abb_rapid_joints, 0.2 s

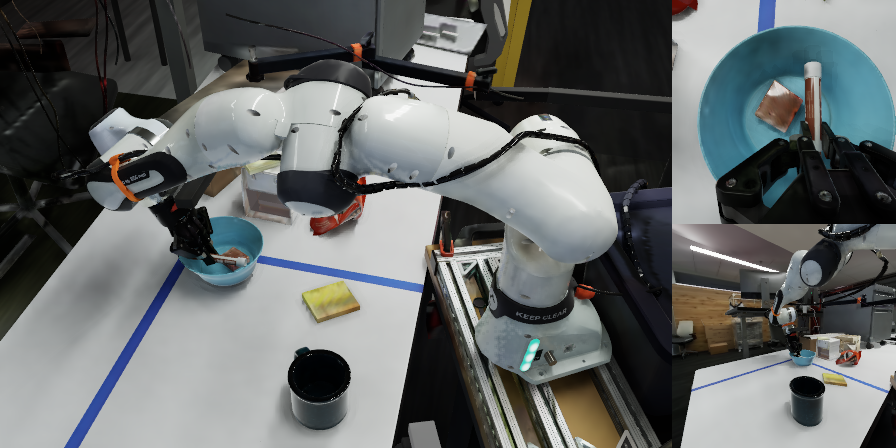R joints -5 69 -39 -66 32 95 -24, 316 529 47, -18 -44 -88, -94 34 2, 17. Camera -671 390 987, 74 -9 -66, -12 -99 0
MoveAbsJ [-5.3,69.0,-39.2,-66.1,32.3,95.5,-24.1], vmax, fine, tool0;
g_MoveTo 16.9;

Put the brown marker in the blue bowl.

MoveAbsJ [-5.6,70.8,-39.4,-63.7,31.5,93.5,-22.3], vmax, fine, tool0;
g_MoveTo 0.3;
